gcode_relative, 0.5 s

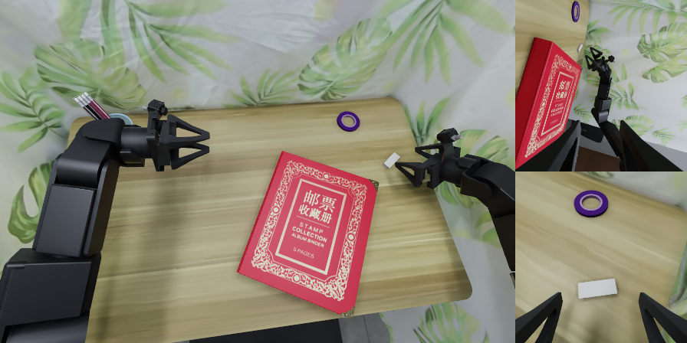R 498 -401 59, 64 35 -68, 49 -87 1, 78. L 503 124 210, 2 -99 -16, 21 -16 97, 39. Camera 285 61 620, 35 -8 -93, -10 -99 5

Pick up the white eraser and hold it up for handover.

T1 G91 G1 X0.2 Y0.0 Z0.0 A0.0 B0.0 C0.0 S78.1
T2 G91 G1 X0.0 Y0.0 Z0.0 A0.0 B0.0 C0.0 S38.3
